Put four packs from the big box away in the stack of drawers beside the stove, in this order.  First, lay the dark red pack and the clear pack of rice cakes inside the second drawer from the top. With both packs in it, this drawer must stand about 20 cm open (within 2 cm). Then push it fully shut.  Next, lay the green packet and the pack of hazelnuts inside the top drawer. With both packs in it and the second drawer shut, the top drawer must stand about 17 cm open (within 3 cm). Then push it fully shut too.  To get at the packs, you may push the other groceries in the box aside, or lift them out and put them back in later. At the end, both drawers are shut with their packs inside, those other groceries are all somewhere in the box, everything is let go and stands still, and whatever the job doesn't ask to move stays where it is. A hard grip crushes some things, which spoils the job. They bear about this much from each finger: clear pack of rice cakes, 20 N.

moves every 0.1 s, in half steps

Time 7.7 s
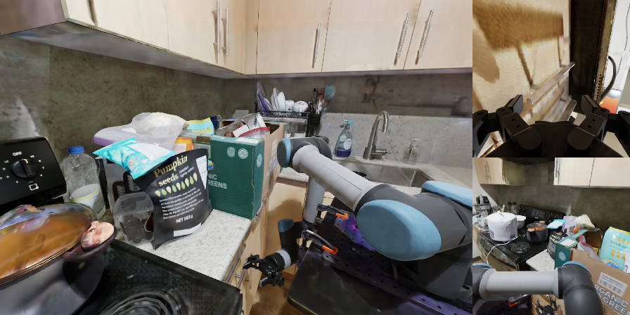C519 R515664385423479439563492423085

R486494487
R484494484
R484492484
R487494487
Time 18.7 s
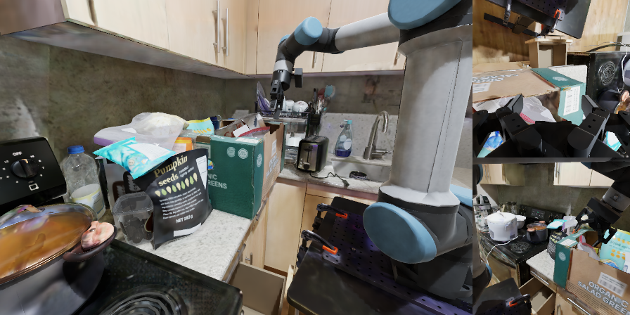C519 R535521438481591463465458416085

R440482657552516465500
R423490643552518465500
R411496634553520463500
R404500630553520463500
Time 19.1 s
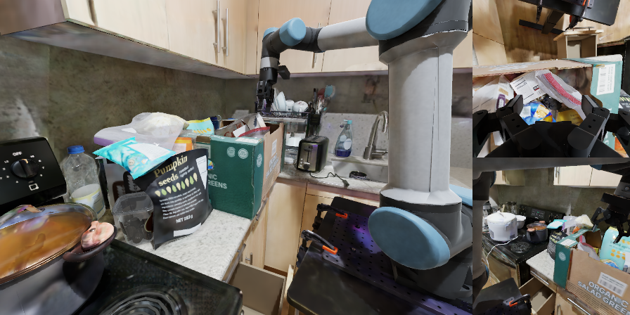C519 R528520457494599484454483413085

R401502627551520463500
R401502627551520463500
R423500594539514473500
R444500563527510482500
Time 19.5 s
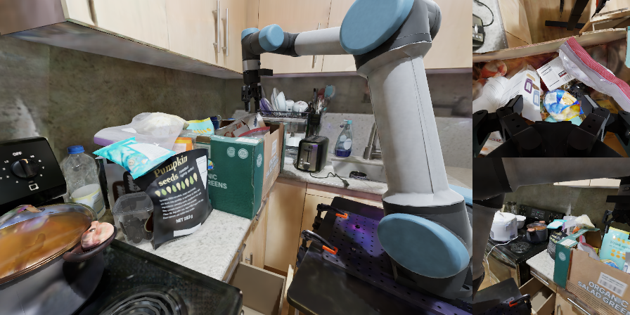C519 R517521472509600504446508416085

R466498533516506491500
R480498514508502496500
R488498504
R491498501
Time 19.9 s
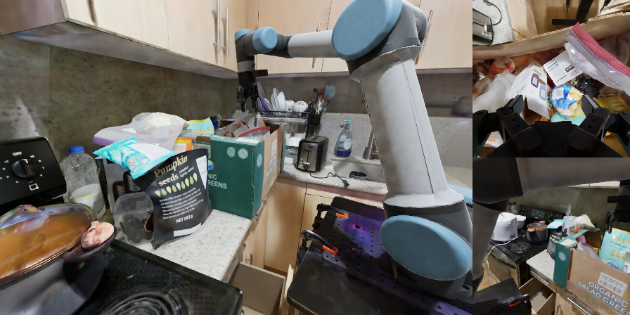C519 R515521475512599508445513417085

R494498498
R496498499
hold
hold
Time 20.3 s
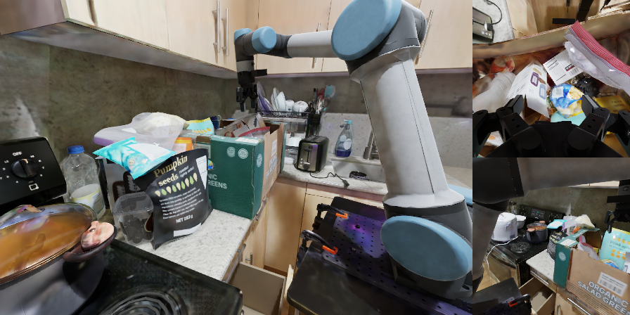C519 R514520475512599509445514417085

hold
hold
R512522483496490505461
R524546466492480510461
R534566450489470513460
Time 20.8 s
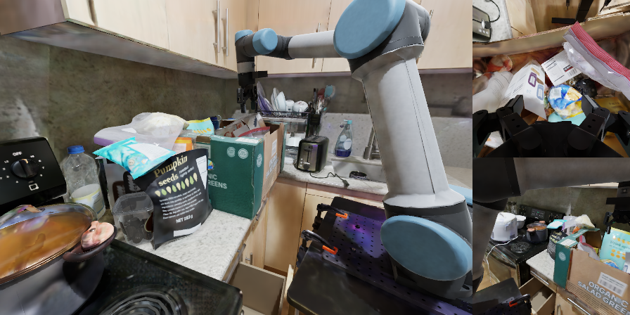C519 R514523473510599507448511415079

R544580441486464516490
R537580443489470513460
R531578447492478512460
R520572454495486507460
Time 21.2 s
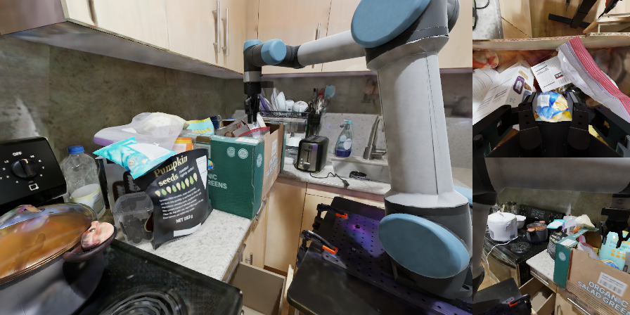C519 R518533466503600503459504409040

R512566460499492504460
R500548451499496502465
R490532444499498502478
R481518432500500500491
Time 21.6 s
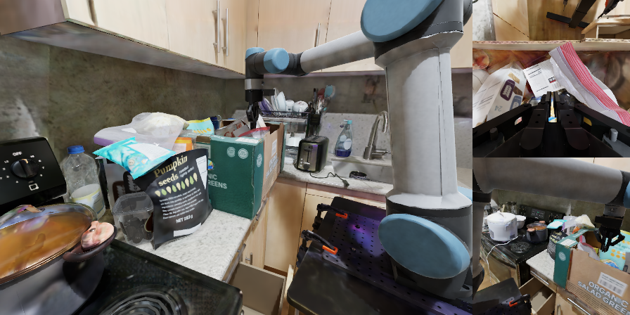C519 R518539461502600503462503408003

R477508426500500500495
R474502423
R472500421
R472500421
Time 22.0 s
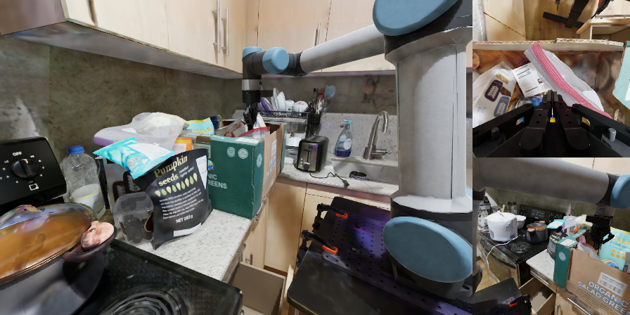C519 R515540452502600503462503408001

R472500421
R477494469506516500523
R481490517512532502523
R486484571518550502540
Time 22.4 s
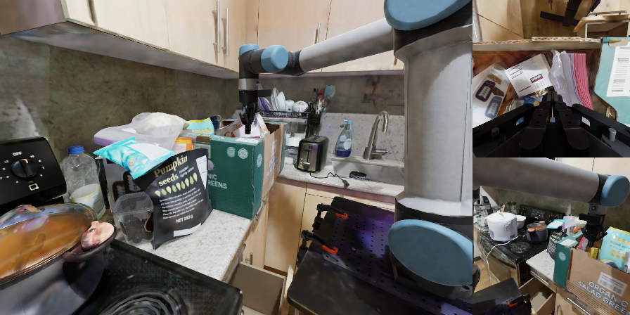C519 R512540448502600505457505410007

R491478613524564504540
R493480642528572503540
R498482660530576504540
R502504655542576502540
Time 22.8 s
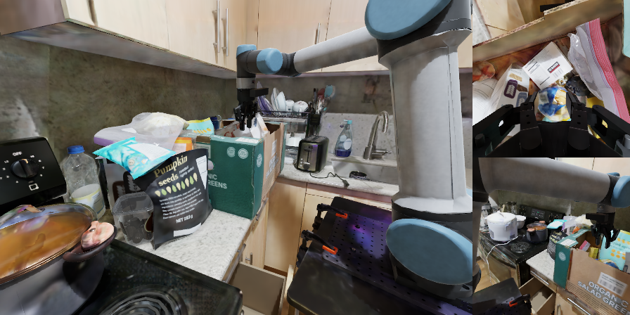C519 R510537463503599515434513426046

R504524647552574497540
R508550630562570492535
R509570615568566487523
R510584601571564484512
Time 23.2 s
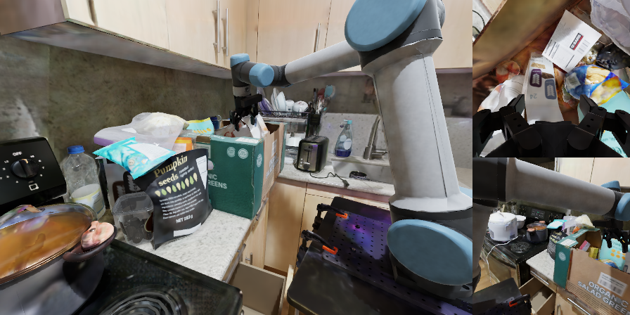C519 R511542479513592536416530454082

R510592592574562483505
R509572567556546485500
R507552542539530490500
R505530523521518495500
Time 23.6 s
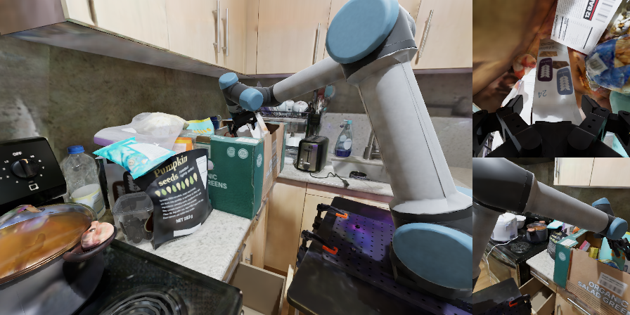C519 R512551489528580553412543481085

R503518510510508497500
R503512503504504499500
R502508501
R503506499
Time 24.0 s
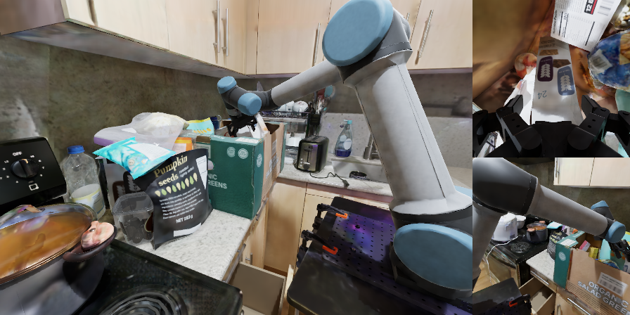C519 R512552490530578555411544485085

R501504498
hold
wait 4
R502510505
R506520508
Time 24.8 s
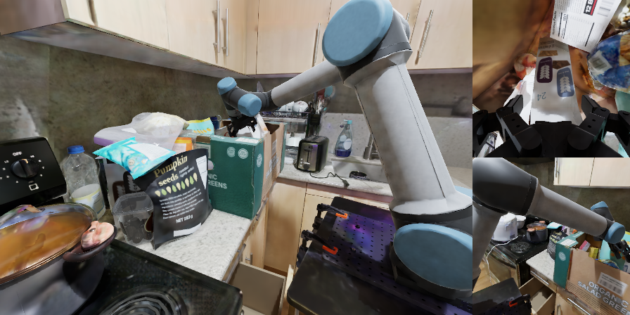C519 R512553489530578555411544485085

R506530513
R509538518
R509532516
R508524513
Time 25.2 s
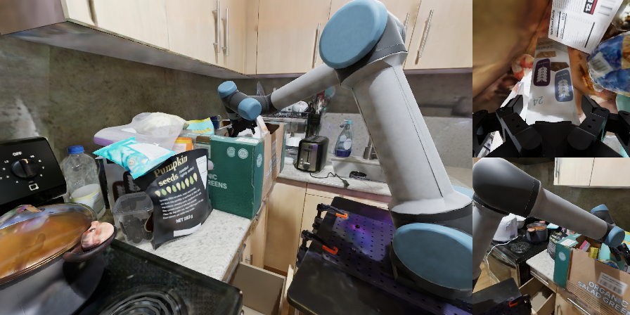C519 R512556491529578555412544485085

R507514509
R506508506
R504504506
R505502504
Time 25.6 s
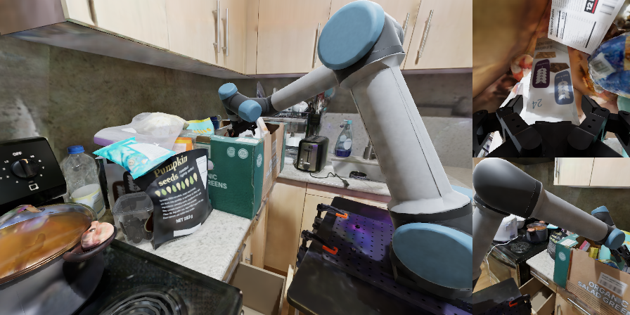C519 R513558491529578555411544485085

R503502503
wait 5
R501502503
R502506505
R504510508
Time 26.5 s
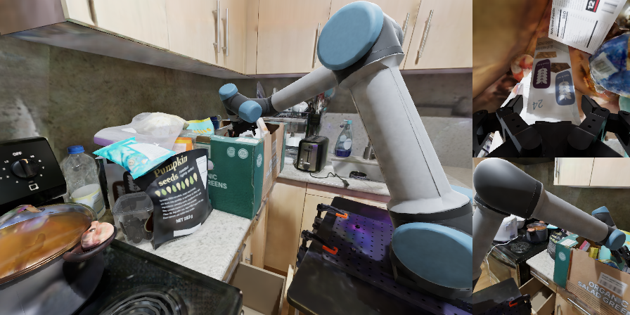C519 R513558492530578555411544485085

R505514510499500497500
R506516513
R506518513
R504514512
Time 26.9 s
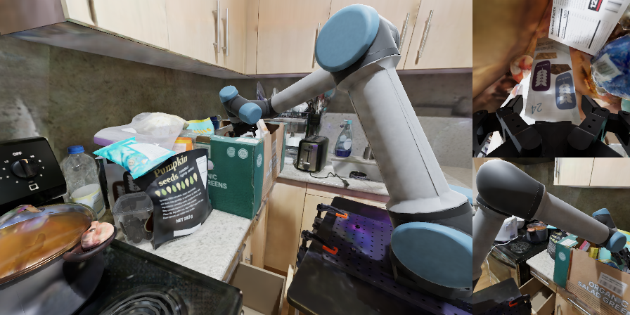C519 R514561493530578555412545485085

R504512512
R504510512
R504510512
R503508510
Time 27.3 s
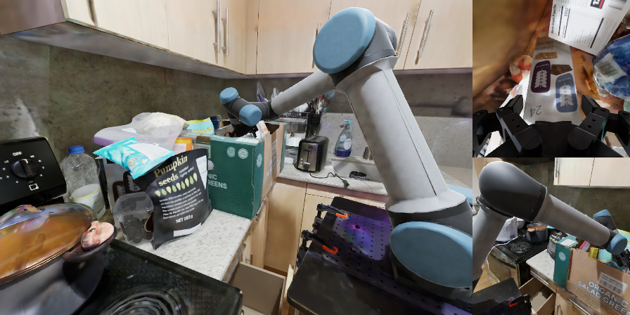C519 R514562494531578555412545485085

R503508510
R504508508
R504508508
R504508508
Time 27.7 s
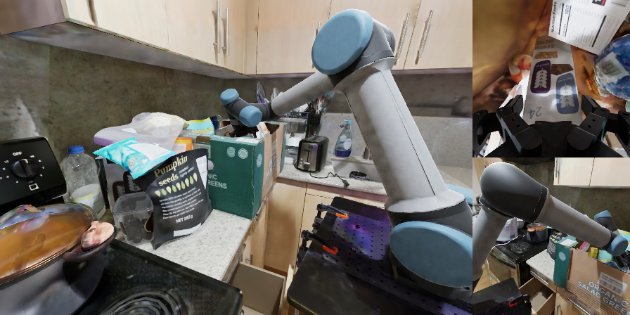C519 R515563495531578555412545485085

R502508505
R502508505
R502508505
R502508505
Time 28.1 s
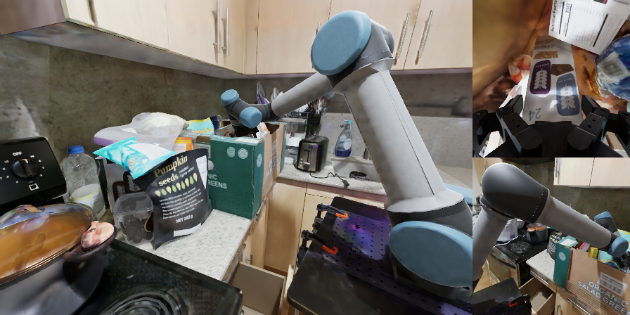C519 R515564496531578555412545485085

R502508505
R502508505
R502508505
R502506505
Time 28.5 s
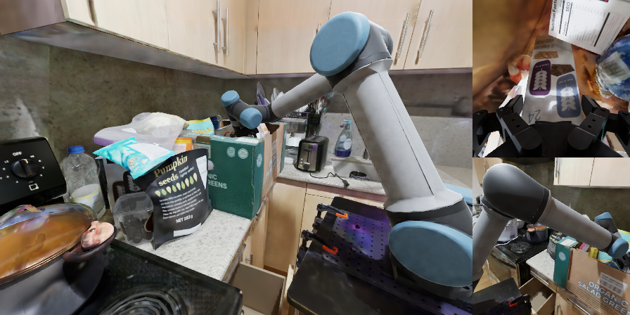C519 R516565497531578555412545485085

R502506505
R502506505
R502508505
R501508503
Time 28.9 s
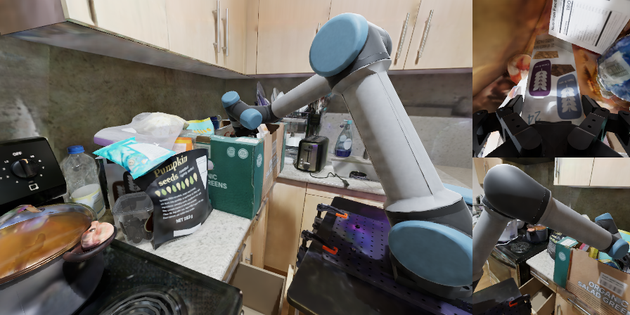C519 R516565497531578555412545485085

R501506503
R502504501
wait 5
R499500502
R499502502
R501504504
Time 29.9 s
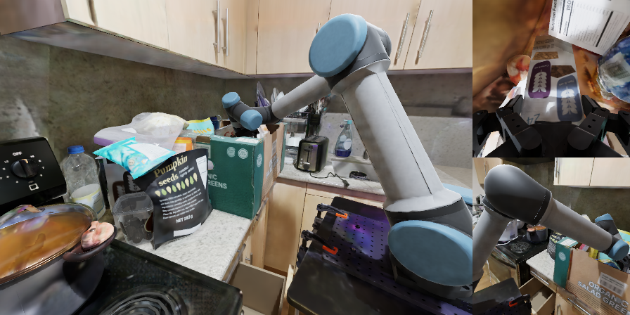C519 R516566497531578555412545485085

R501504504
R501504504
hold
R499500502500500500466
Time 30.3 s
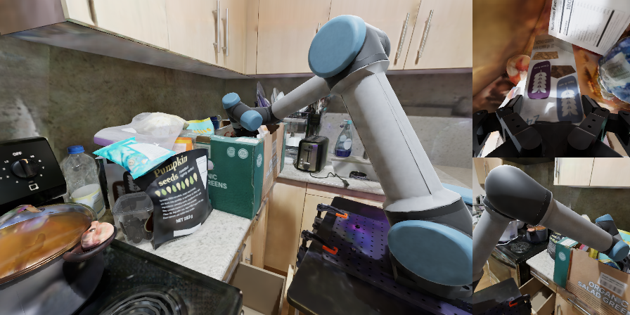C519 R516567498531578555412545485085

R499500502500500500466
R499500502500500500466
hold
R500500500502500501473
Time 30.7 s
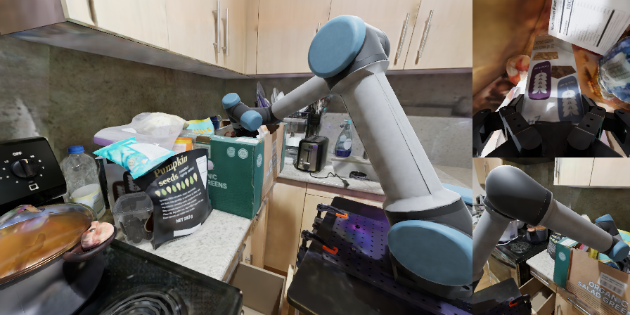C519 R516567498531578555412545485079

R500498500502500501473
R500498500502500501473
hold
hold
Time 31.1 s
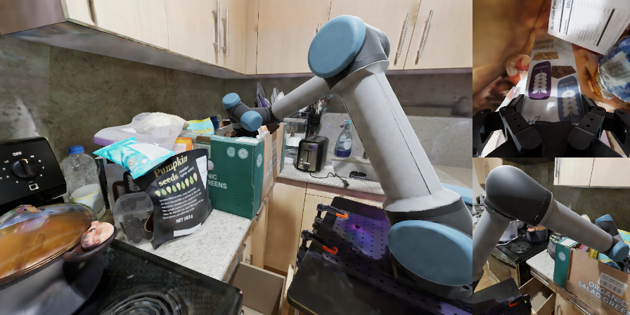C519 R516567498530578555412545485079

hold
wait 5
R500486500
R500476500
R495464502497496503490
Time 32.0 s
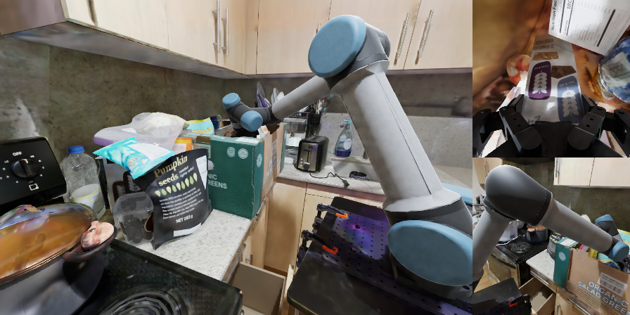C519 R517567498531578555412545485079

R490454505493492508490
R483448513488482517490
R478444522483474526490
R483452532479460529490
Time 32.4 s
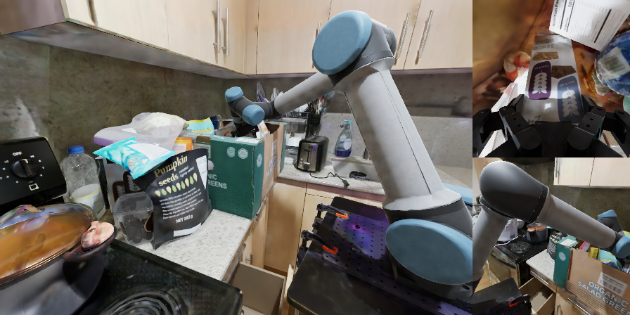C519 R515562499523582552411539477079

R488460540479450529490
R496470547479440529490
R503476554482436528490
R506482555484432528490
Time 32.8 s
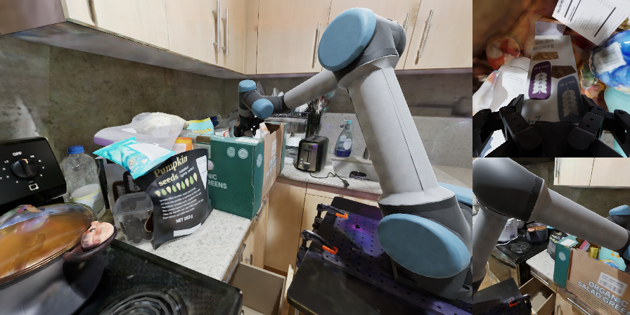C519 R514560504501588547415526454079

R511486555485432526490
R516496558483430526490
R519502562480430523490
R521510562478430522490
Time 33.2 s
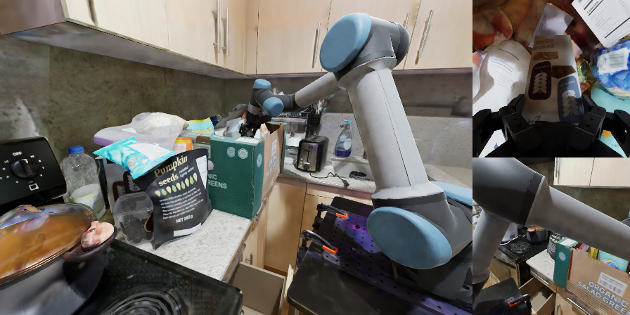C519 R516560510480591536430513430079

R523518563476430521490
R510518539481446517490
R497516516487462514490
R482510492492478510490
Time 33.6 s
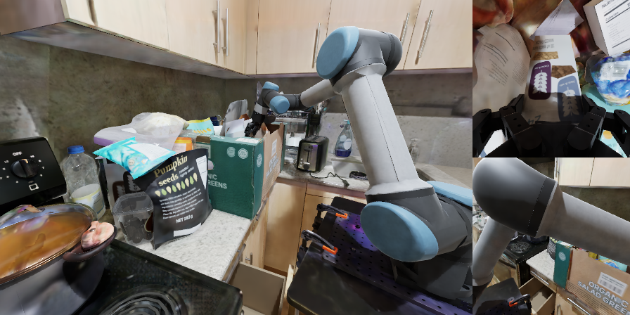C519 R517562515467592522449502414079

R472506476497490508490
R465504467500496506490
R461504459
R458500456
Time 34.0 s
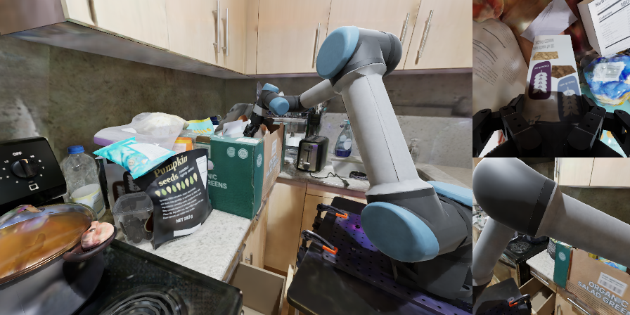C519 R514564511464591520451500413079

R457496453
R466494463
R475492474
R484492486
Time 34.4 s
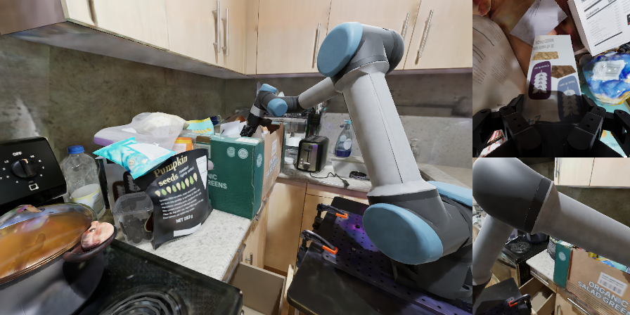C519 R510564507464591520451500413079

R488492492
R491492495
R493492495
R494492498
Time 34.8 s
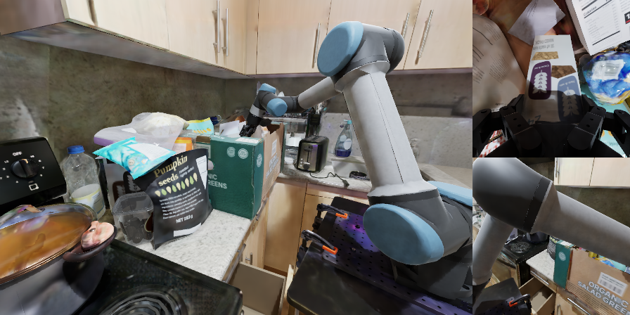C519 R510564506463591520451500413079

R496494499
R496496499
hold
hold
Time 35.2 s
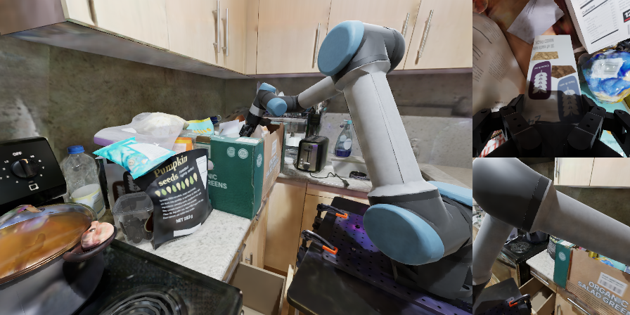C519 R509563506463591520451500413079

hold
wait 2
R504480506499500497490
R507458511498500495490
R497446520496500492490
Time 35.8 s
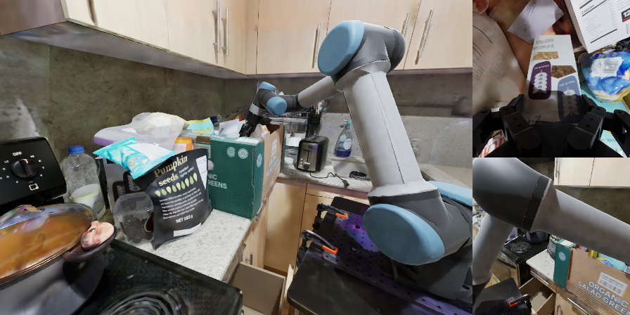C519 R509561506464591520451500413079

R488438530496498492490
R463452540498500495490
R441472549
R424492554
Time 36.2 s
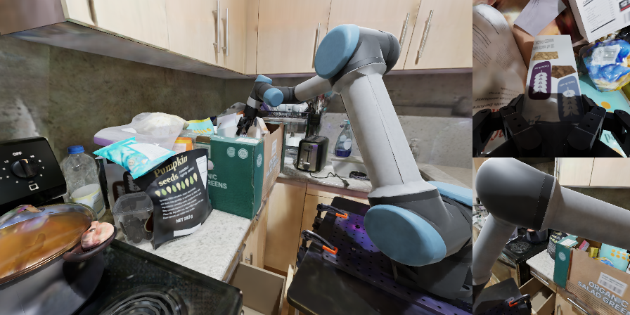C519 R505554510465592519451500413079

R415506557500502500490
R431522546
R450536536499502497490
R472544520498504495490
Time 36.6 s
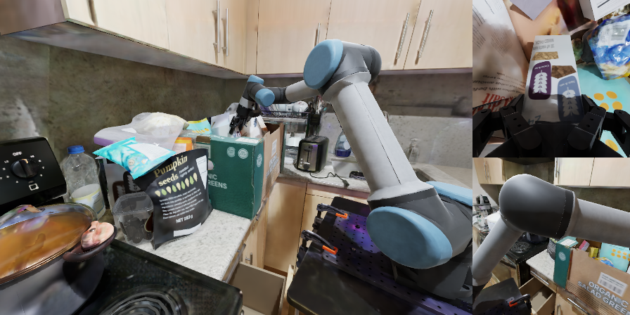C519 R496555516465592519451500413079

R490548509496504492490
R508542494493506489490
R520536486491508489490
R536528476491506489490
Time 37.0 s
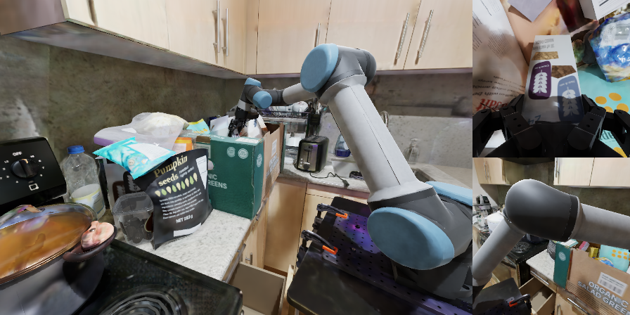C519 R496559516468593519449500414079

R549524468492504487490
R559518463492500487490
R569516460492500487490
R573512462492494487490
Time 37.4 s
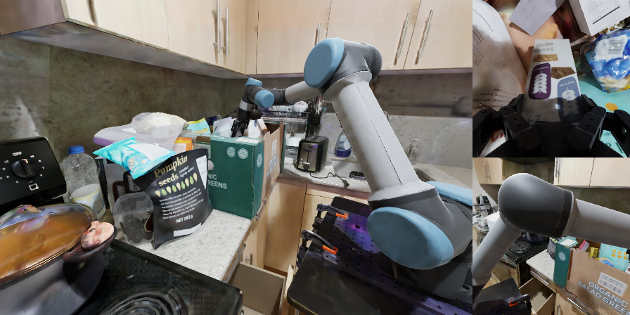C519 R501560512473595516449500414079

R574510464491488484490
R573508466491482484490
R572508468491478482490
R557508475492482487490
